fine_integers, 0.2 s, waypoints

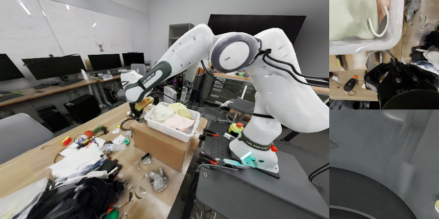R 692 148 323, -3 -1 -100, 1 100 -1, 7. Camera 272 515 789, 39 -72 -58, -87 -49 2
69229,14839,32271,-135,-31156,98,747

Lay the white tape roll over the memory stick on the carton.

70084,14870,30873,-21,-31417,38,21
